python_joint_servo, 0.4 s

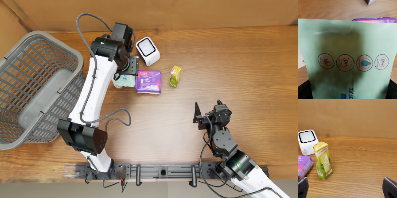R joints 40 25 11 -2 35 10, 247 -169 197, 98 9 -17, 9 -100 0, 84. L joints -15 108 112 -79 -3 -12, 390 148 226, 26 -2 -96, -9 -100 0, 70. Camera 28 35 899, 33 3 -94, -1 -100 -4
right.servo_j([0.706, 0.428, 0.194, -0.040, 0.602, 0.173])
right.gripper.move(0.084)
left.servo_j([-0.264, 1.878, 1.950, -1.386, -0.055, -0.205])
left.gripper.move(0.070)

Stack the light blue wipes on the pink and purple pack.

right.gripper.move(0.085)
left.servo_j([-0.317, 2.035, 2.003, -1.370, -0.051, -0.309])
left.gripper.move(0.065)
